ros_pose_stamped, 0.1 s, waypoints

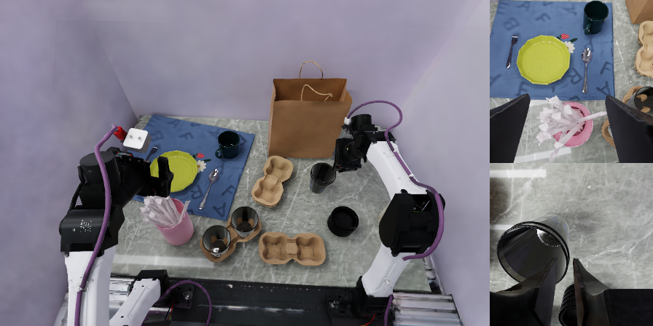R 422 -262 128, 41 13 -90, 0 -99 -14, 20. L 238 288 351, 89 -16 -44, -17 -99 1, 87. Camera -120 39 935, 56 3 -83, 5 -100 0
right_pose: {position: {x: 0.4217, y: -0.2620, z: 0.1276}, orientation: {x: -0.976, y: 0.017, z: -0.207, w: 0.069}}
right_gripper: {position: 0.0197}
left_pose: {position: {x: 0.2377, y: 0.2878, z: 0.3506}, orientation: {x: 0.845, y: -0.072, z: 0.528, w: 0.048}}
left_gripper: {position: 0.0865}

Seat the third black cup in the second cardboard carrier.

right_pose: {position: {x: 0.4177, y: -0.2622, z: 0.1276}, orientation: {x: -0.975, y: 0.018, z: -0.211, w: 0.069}}
right_gripper: {position: 0.0203}
left_pose: {position: {x: 0.2385, y: 0.2873, z: 0.3503}, orientation: {x: 0.846, y: -0.073, z: 0.525, w: 0.048}}
left_gripper: {position: 0.0871}
